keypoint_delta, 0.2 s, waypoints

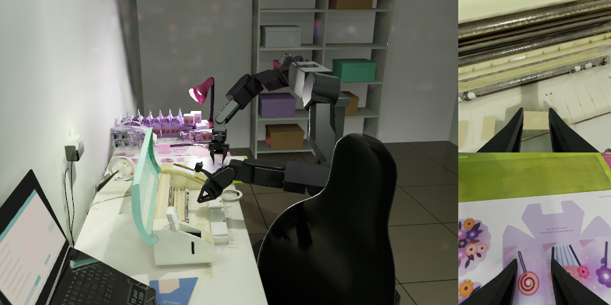R -53 786 2008, -2 68 -74, -100 -6 -3, 38. L -103 720 1475, -67 74 12, 18 0 98, 28. Camera 805, 0 34 94, 100 0 0

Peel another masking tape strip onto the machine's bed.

R503508507504505505495506506 L501509487502504491505504501
